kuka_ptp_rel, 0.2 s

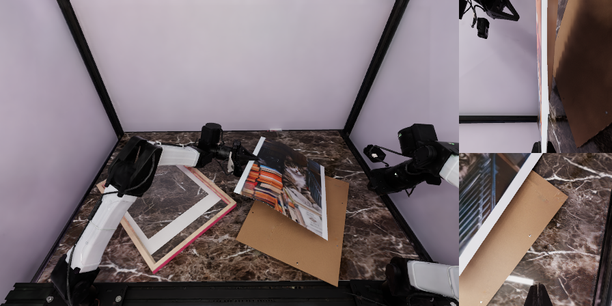R joints -4 62 52 -55 -8 -16, 252 -408 151, 43 9 -90, 18 -98 -1, 0. L joints -35 144 106 21 62 97, 415 -74 116, -13 -98 -14, -14 16 -98, 2. Camera -177 16 671, 75 1 -66, 0 -100 -1

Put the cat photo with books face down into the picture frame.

R: PTP_REL {A1 0.00, A2 0.00, A3 -0.02, A4 -0.05, A5 0.00, A6 -0.01}
L: PTP_REL {A1 -0.04, A2 0.05, A3 -0.15, A4 -0.14, A5 -0.05, A6 -0.01}
L: GRIP(0.0)
